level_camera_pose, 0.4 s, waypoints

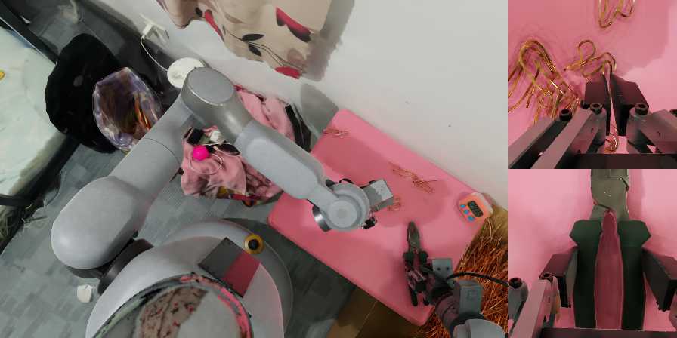R 417 1019 -64, -2 89 46, 100 1 3, 52. L 301 1019 64, 44 90 2, 39 -17 -90, 7. Camera 1669, 0 98 17, 100 0 0
R604755234498589546600501503052 L575755266544590502539483410007

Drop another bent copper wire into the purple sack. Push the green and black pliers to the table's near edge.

R605742235499588547600500503012 L575755266544590502539483410000
